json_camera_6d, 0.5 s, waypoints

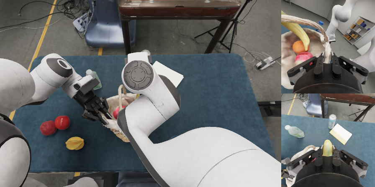R 1 -50 676, 2 -3 100, 100 -9 -2, 30. L -146 109 666, 65 74 14, -44 53 -73, 21. Camera 854, -2 -41 -91
{"right": {"position": [0.001, -0.050, 0.676], "rotation": [-0.095, -0.995, -0.024, 0.995, -0.095, -0.023], "gripper": 0.030}, "left": {"position": [-0.146, 0.109, 0.666], "rotation": [0.616, -0.410, -0.672, -0.440, 0.528, -0.726], "gripper": 0.021}}

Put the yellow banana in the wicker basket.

{"right": {"position": [-0.013, -0.043, 0.664], "rotation": [-0.080, -0.996, -0.041, 0.997, -0.079, -0.012], "gripper": 0.000}, "left": {"position": [-0.145, 0.109, 0.665], "rotation": [0.615, -0.410, -0.673, -0.440, 0.530, -0.725], "gripper": 0.000}}
